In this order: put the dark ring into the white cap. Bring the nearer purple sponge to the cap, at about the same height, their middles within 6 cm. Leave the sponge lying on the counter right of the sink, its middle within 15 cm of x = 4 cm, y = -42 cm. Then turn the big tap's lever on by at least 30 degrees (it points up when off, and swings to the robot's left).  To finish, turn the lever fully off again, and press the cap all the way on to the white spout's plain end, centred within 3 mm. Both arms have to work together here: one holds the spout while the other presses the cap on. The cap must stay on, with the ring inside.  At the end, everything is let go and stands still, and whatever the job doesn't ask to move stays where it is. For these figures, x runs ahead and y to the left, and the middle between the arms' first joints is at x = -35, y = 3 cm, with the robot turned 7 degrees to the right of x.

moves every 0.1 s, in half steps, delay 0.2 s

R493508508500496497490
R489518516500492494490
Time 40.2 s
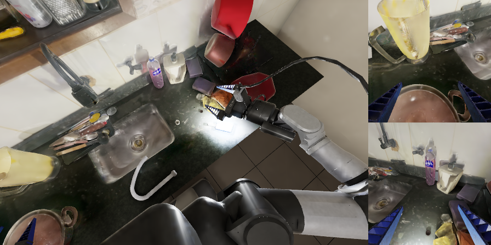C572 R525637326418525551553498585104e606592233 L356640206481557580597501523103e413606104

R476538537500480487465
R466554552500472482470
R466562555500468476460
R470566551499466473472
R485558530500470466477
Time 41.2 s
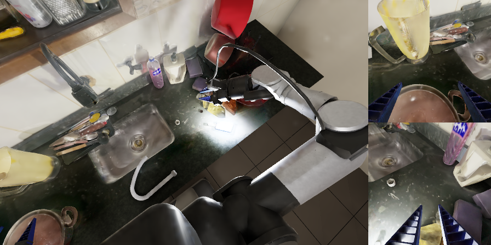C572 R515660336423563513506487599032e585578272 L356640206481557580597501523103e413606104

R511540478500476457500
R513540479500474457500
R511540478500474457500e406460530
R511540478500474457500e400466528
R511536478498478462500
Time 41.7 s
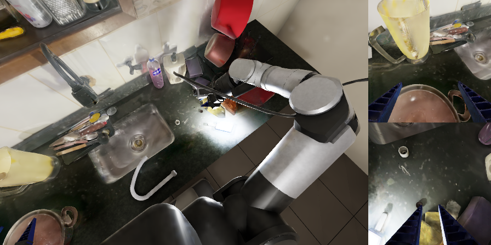C572 R517670331452588498477490597032e567566281 L356640206481557580597501523103e413606104

R511532481499482467500
R508522488500488479500
R507514492499492486500
R505508497501496493500
hold
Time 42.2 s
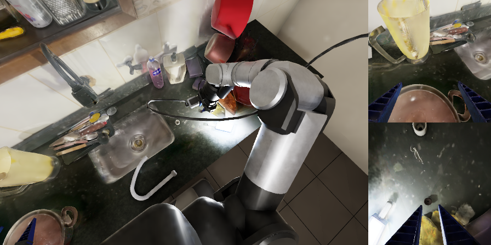C572 R519677326479597492460499591032e548561285 L356640206481557580597501523103e413606104

hold
hold
hold
R501514498
R503530497
R502530494
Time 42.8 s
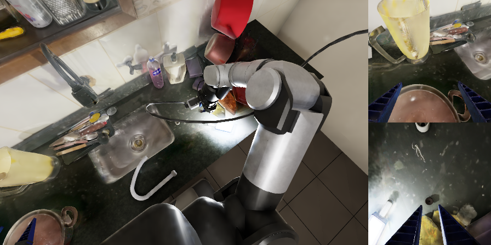C572 R519679326481598492459499591032e546561286 L356640206481557580597501523103e413606104

R498524496
R496516499
R499512502
R499506502500500500478
R499506502500500500478
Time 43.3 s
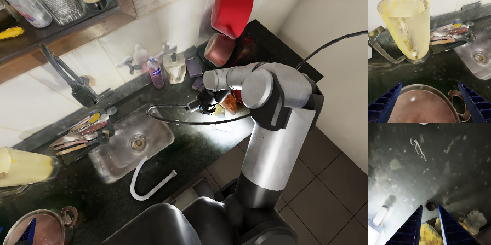C572 R520684325481598492459500591032e545564287 L356640206481557580597501523103e413606104

R502500501500500500487
R500500500500500500494
R500500500500500500494
R500500500500500500494
R500500500500500500504
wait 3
R493486496
R487472494
R459464480
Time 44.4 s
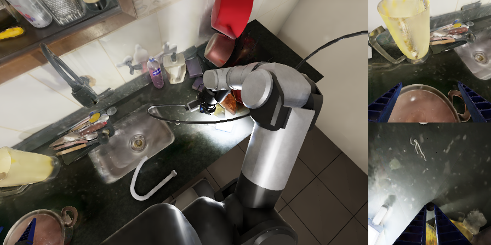C572 R520684325481598491459500591016e545564287 L356640206481557580597501523103e413606104

R439464466
R408478453
R394496446
R393502443
R405504448
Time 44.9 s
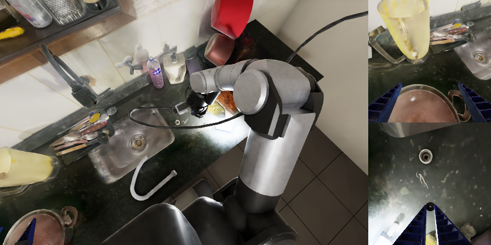C572 R504677318481598492460500591016e537557283 L356640206481557580597501523103e413606104

R439508466
R467510483
R490508494e503508505
R497502497e510504506
hold
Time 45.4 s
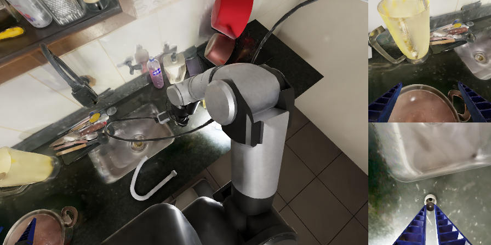C572 R487678309482598492459500591016e524556281 L356640206481557580597501523103e413606104

hold
hold
R497504497
R497506497
R498506499
R497506500
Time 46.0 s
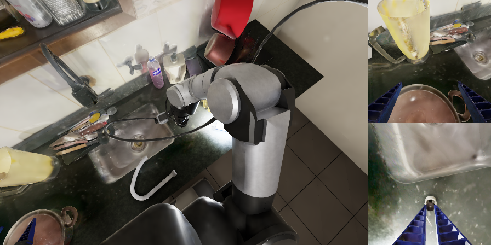C572 R487679309481598491459500591016e525557282 L356640206481557580597501523103e413606104

R497504500
Re507504504
R497500500502500501514e507502504
R497500500500500500511
R500500500500500500506
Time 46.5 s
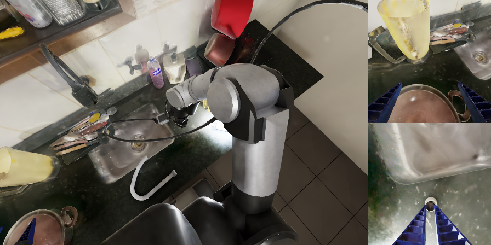C572 R487680309481598491459500591019e525557282 L356640206481557580597501523103e413606104

hold
hold
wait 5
R505478507500500500508
R510458513500500500508
R527454542500512513522
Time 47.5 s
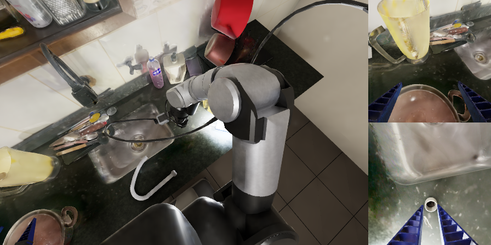C572 R487679309481598491459500591029e527557283 L356640206481557580597501523103e413606104

R546462566500522524518
R567478584500532531528
R569486591500536537520
R577496592500540537522
R572496591500540537513
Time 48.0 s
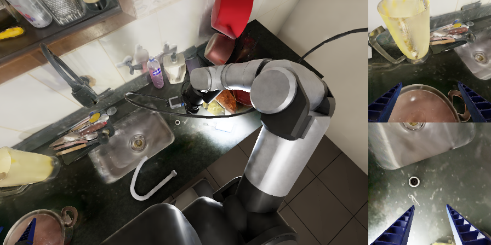C572 R497670323462592496475494597065e548559283 L356640206481557580597501523103e413606104

R569494588500540537512
R569496588500542534507
R569500585500544531500
R569502583501544530500
R564504570501540527500
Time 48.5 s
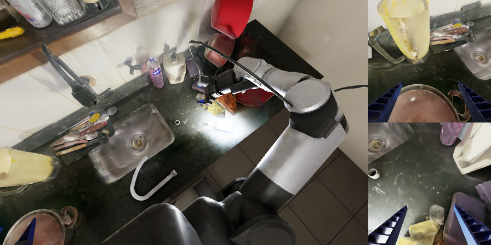C572 R515669346435574516516493599088e571574283 L356640206481557580597501523103e413606104

R557504562499534523500
R539502544500522516500
R525504526501514508500
R509502511499506504500
hold
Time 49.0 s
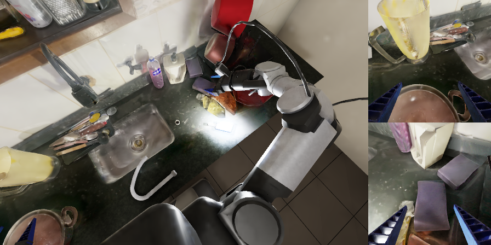C572 R528669362428560537545499589088e574583284 L356640206481557580597501523103e413606104

hold
hold
hold
R489512504
R482524506
R476538506500502500500
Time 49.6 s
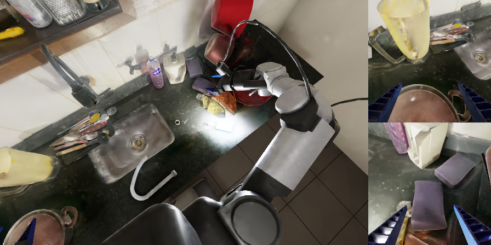C572 R529670363428559537546500589088e573584284 L356640206481557580597501523103e413606104

R478544510
R482538506
R492528506
R499514504501500498466
R500504500500500500466
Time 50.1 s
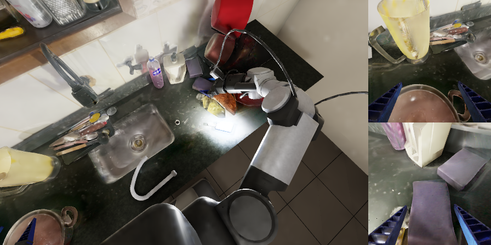C572 R523678365428559538547501588088e569589288 L356640206481557580597501523103e413606104

R502500501500500500479
R502500501500500500492
R500500500500500500492
R500500500500500500492
hold
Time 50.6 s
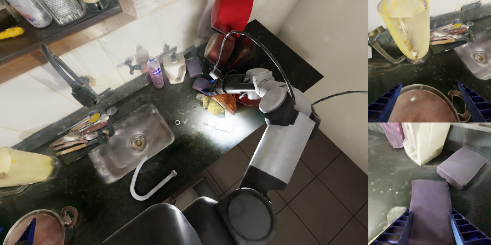C572 R523680365429559538547500588062e568590288 L356640206481557580597501523103e413606104

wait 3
R497478492
R496456483
R464454456502486501490
R434466430500470503490
R413478415500462503490
R411486410499458502490
R411498413499460502490
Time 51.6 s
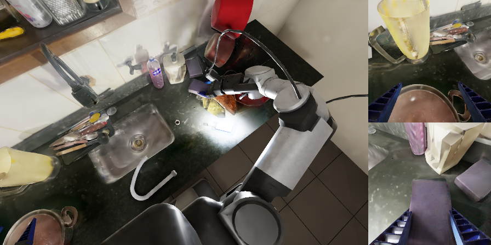C572 R514671354424559528534500594062e572583285 L356640206481557580597501523103e413606104

R413508420500464500490
R418522427500468500490
R420532434500470503490
R442534442499478502490
R459526449500486500490
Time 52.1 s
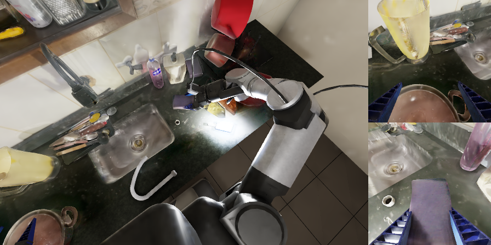C572 R492674333419558501501500600062e566582288 L356640206481557580597501523103e413606104

R482516466500494500490
R495508472
R500504487
R500500494
hold
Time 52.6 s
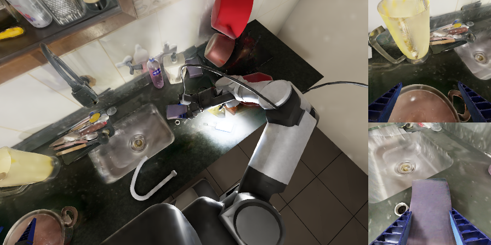C572 R485679323419558493492500600062e563584290 L356640206481557580597501523103e413606104

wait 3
R504494520500506500490 L507498511503500500495
R507490538500512500490 L513494522504502498495
R512496557501518498490 L531488547511504496481
R515506563501522498490 L542484568515504495483
R510512538500514500490 L556482588518508494470
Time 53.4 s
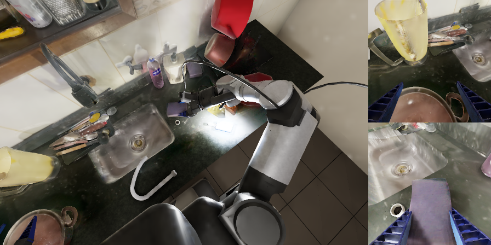C572 R486678328419558498498500600062e563584289 L358639210481555581597499523095e412606104

R505512512 L564476600521508494478
R500508503500500500527 L567476603521508494472
R499502502500500500527 L567478603520510496482
R503490500500500500517 L565480603515510497479
R507482501 L563480604514508499487
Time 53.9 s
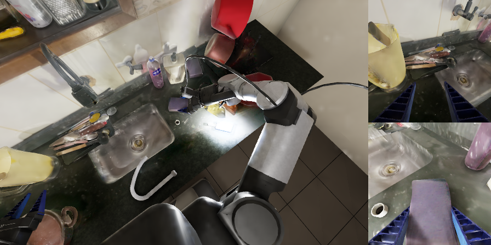C572 R488680334419558505506500600078e563585290 L371633234488540591598490517050e404604110

R516464500 L562480606511508502488
R521448497 L564476613513508503494
R517456499 L565470621510508506500e433562612
R510472498 L565468627509508508500e442576632
R505488497 L564468631509508511500e455584648
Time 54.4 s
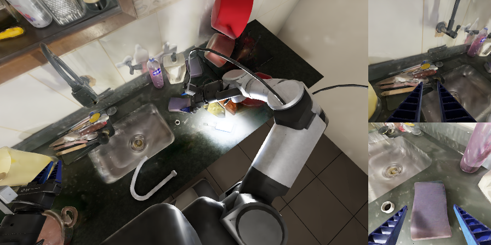C572 R491672334419558505506500600088e567581287 L384628259492531595599489512028e389602128

R501496498 L567468631508508509500e472580658
L562470619506506508500
L550474611506504508500
L546478597505504507500
L538482585503504505500
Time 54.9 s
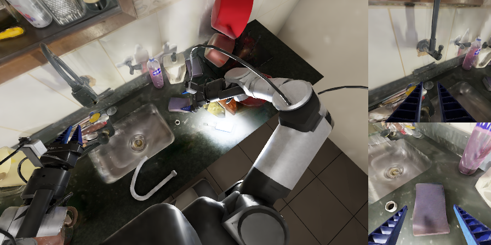C572 R492669334419558505506500600088e568579286 L399622290495524597600496507028e382620161

L524488558
L513494537502500504500e516514540
L504500517e510514519
L502500504
hold
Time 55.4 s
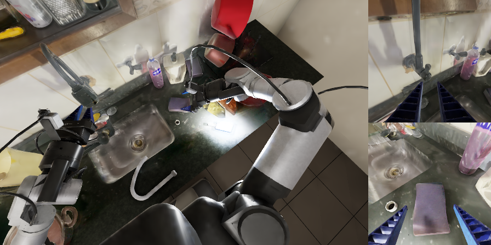C572 R492669334419558505506500600088e568579286 L407618306496521598600500504028e385624181

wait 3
L495502512
L493504523
L495510543
L493512557
L494512553
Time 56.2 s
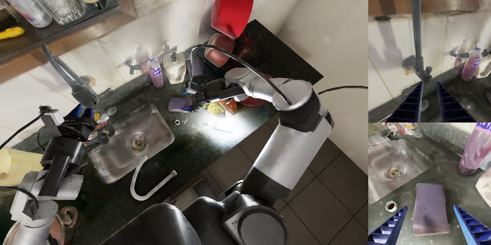C572 R492669334419558505506500600088e568579286 L406619310495521598600500505028e387625184

L495510543
L498508530
L499506523
L500504513500502500481
L502502504500502500481
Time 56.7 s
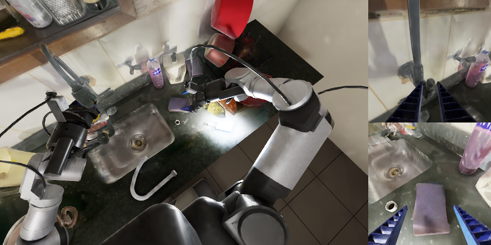C572 R492669334419558505506500600088e568579286 L404621321495521598600500505028e390625192

L500500500500500500491
L500500500500500500494
L500502500500500500494
L500502500500500500494
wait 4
L497500497505500494490
L495500496512500486490
L491500492522500474504
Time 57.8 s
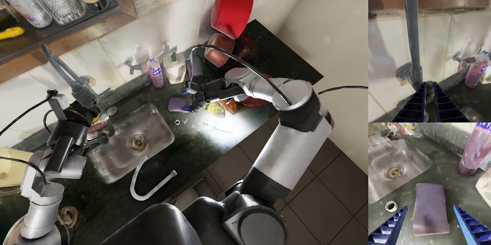C572 R492669334419558505506500600088e568579286 L404621322497520598600499504016e391626192

L488500490531500464500
L486502488534498461490
L485504487535498459490
L485506487535500459504
L486506488534500461500
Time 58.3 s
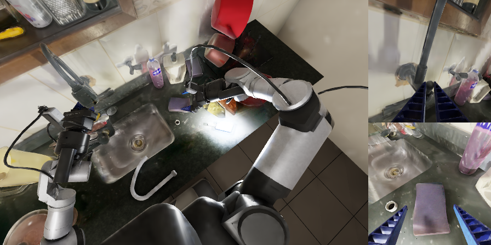C572 R492669334419558505506500600088e568579286 L402622320498496600596473500016e397640186

L488506492525500471490
L491504495517500480490
L495502496509500489490
L498500499502500494504
hold
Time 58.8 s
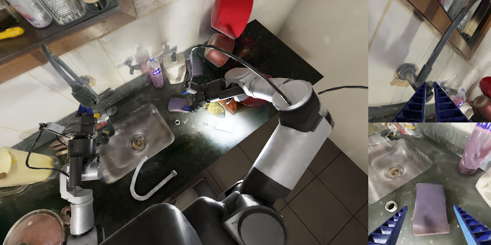C572 R492669334419558505506500600088e568579286 L400623317495474596586450491016e408651184

L497500500500500497490
hold
hold
L502498501496500505490
L503498503489500509504
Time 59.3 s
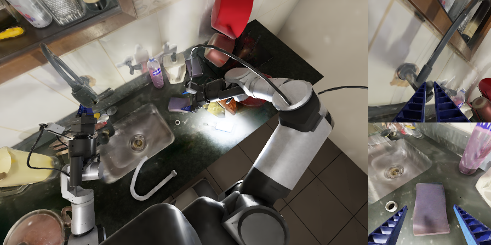C572 R492669334419558505506500600088e568579286 L400623317495473596586449491016e408651184

L505496507479500521500
L508494509473500532490
L512494510470500535490
L512496510467500535504
L512498510467500535500
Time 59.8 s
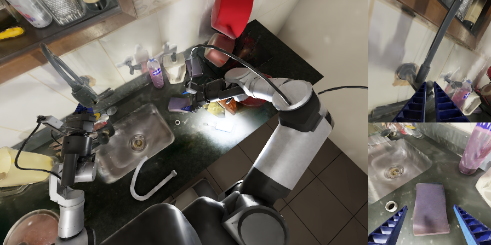C572 R492669334419558505506500600088e568579286 L401622319498489599593464498016e400644185

L511498512469500536490
L509500508474500530490
L508500507480500523504e492464528
L505500504486500517500e500480521
L505502504488500511490
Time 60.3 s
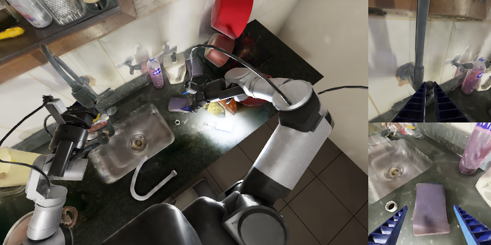C572 R492669334419558505506500600088e568579286 L404621321497515599600494504016e391628191

L505502504491500508490
L503502503492500506504
L502502501496500505514
L502502501499500502513
L502500501500500500508
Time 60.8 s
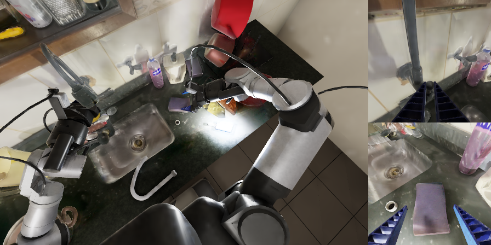C572 R492669334419558505506500600088e568579286 L404621322495523597600503504018e391624194

hold
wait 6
R498498493500498503494 L500498484
R499498486500498506494 L500494469501500498500
R500500479499500507487 L506500444501508498500
R501500474501500508489 L511510428498516499500
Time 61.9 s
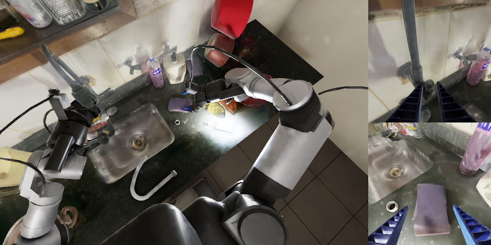C572 R492669333418557504505500600084e569579286 L405621320495523597600503504028e390623192

R499500473501498508483 L514542428493532505506
R501500472501498508488 L523568433491546508506
R499500470499500510486 L522582432481540510507e471448438
R500504469499500510491 L526580433474532512500e484458463
R501506472501500508489 L544572433467526514500
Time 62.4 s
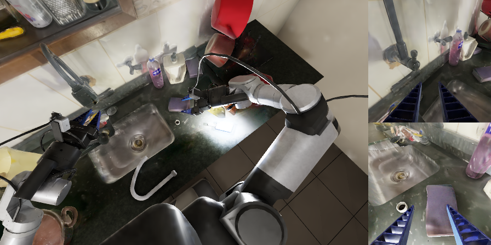C572 R492668327414550504504499600060e573580283 L410631303521530593597506477034e381617175

R501508472499502507493 L551568431460518519500
R501510472499502507493 L568560427456514520500
R501512472499502507500 L569560425455510522500
R501512472499502507500 L571558426455512522500
R501514474499502507500 L571560426454512523500e517498572
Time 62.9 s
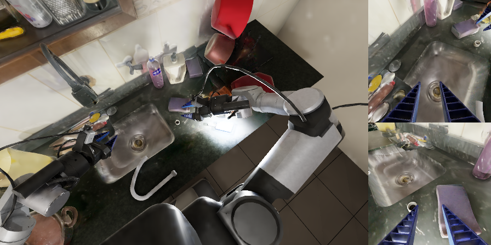C572 R492670319410544505505499600045e577582282 L422650284529564571590507457036e380608175

R501516474499504507500 L569560425454512523500e528506584
R499518473499504507500 L569558425453512521500
R499516473498502506500 L560552436457510519500
R500514476498502506500 L550548445463508518500
R500512479500502506500 L533532462477506512500
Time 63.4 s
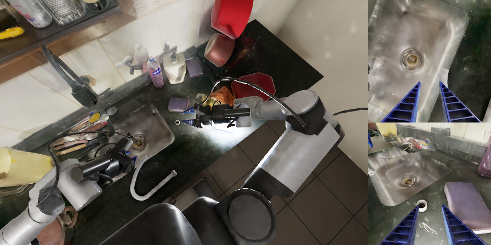C572 R492673313408537508508499600044e578585282 L440667264519592534584503446036e385607193

R500512482499502504500 L520520477486504507500
R499506489 L506510490492500503500
R498502496 L503502497
hold
hold
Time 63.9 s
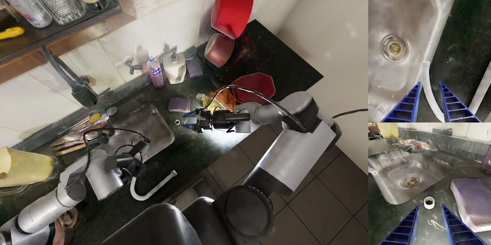C572 R493676309406534509510500600044e577587282 L447673256512598517582500443036e392607204

hold
R493508499 L499510502
R487516500 L496520502
R480522502 L492536503
R479526503 L490544505
R480520502501500498495 L496538502
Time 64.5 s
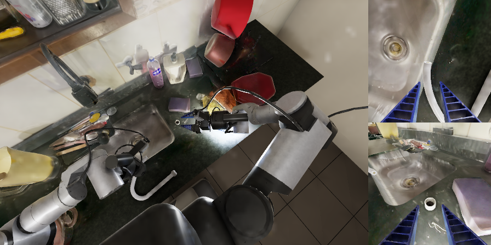C572 R490678309406534509510500600044e576589284 L446675257512598517582500443036e392608204

R483514501501500498495 L500528500
R485508503 L501522498
R487508502 L501520498
R495506503500500500461 L500512500500500500463
R499504502500500500461 L500504500500500500463
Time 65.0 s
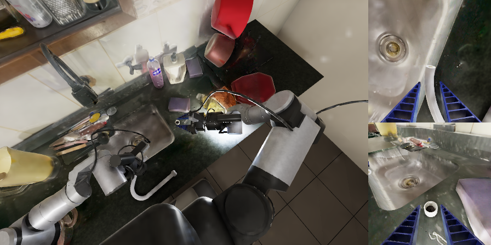C572 R485681309406534509509500600040e572592286 L445683258512598517582500443036e392612203

R502502501500500500476 L500502500500500500478
R502502501500500500476 L500502500500500500484
R502502501500500500476 L500500500501500498484
L500500500501500498484
hold
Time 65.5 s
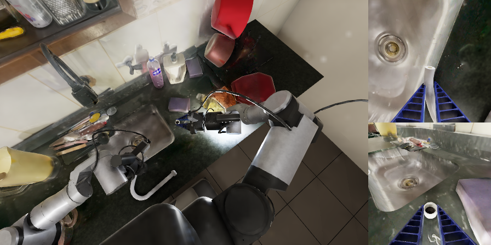C572 R485682310406534509509500600025e572593287 L445684258512598517583500444017e392612203

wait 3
L500480500
L500460500
L506450508495486490490
L511454512487474481490
L511464518482462472490
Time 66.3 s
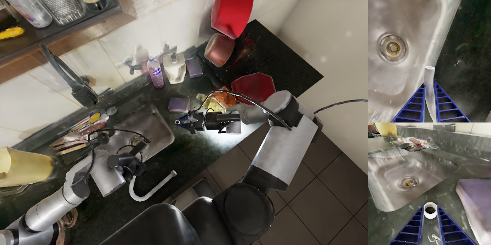C572 R485682310406533509509500600025e571593287 L446679257514598516583497445017e392611203

L517472520479456466490
L517478520477454465490
L519478521477454465490
L517478523477454465490
L519476521479454463490e503532490
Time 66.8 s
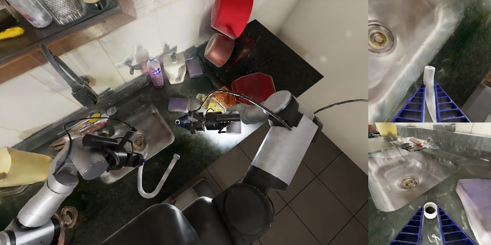C572 R485682310406533509509500600025e571593287 L450671260537593507592465481017e392612203

L517476520479454463490e500536484
L518478518476454464490
L519478521477454465490
L518478518479456463490
R500484500 L517476517479456463490
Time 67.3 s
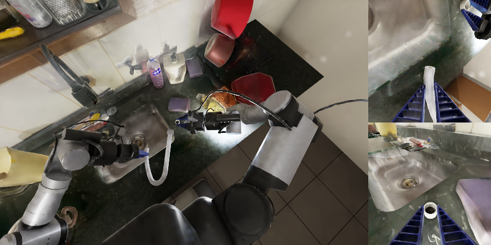C572 R485682310406533509509500600025e572593287 L456666265562578510573438528017e392619200

R500466500 L516478519477454465490
R473446477509498511490 L517476517477456465490
R446436456519496521490 L518476516479456463490
R425438431524492531490 L521474518479456463490
R416442420531492537490 L523472520479458463490
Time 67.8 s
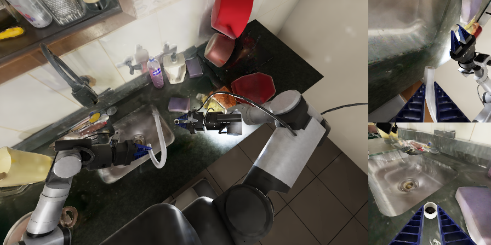C572 R483676307405531510509495599025e573591285 L460660270577558526530430565017e391627191

R412446412531492537490 L527466523479458463490
R414446416530492536490 L530462526477456465490
R443450438519494527490 L530464523482462469490
R474454459510496516490 L530468518484468473490e506518484
R496460480506498508490 L521478513489480482490e505514491
